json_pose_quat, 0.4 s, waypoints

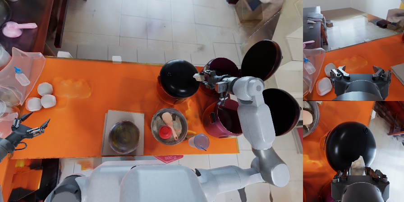R 524 -374 319, 51 20 -84, 79 28 55, 44. L 299 454 258, 77 -30 -56, -37 -93 -3, 89. Camera 154 25 1076, 28 -14 -95, -1 -99 15
{"right": {"position": [0.524, -0.374, 0.319], "rotation": [0.159, 0.551, 0.784, 0.238], "gripper": 0.044}, "left": {"position": [0.299, 0.454, 0.258], "rotation": [0.078, 0.866, -0.174, 0.462], "gripper": 0.089}}

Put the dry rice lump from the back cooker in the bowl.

{"right": {"position": [0.452, -0.251, 0.320], "rotation": [0.103, 0.496, 0.801, 0.319], "gripper": 0.042}}
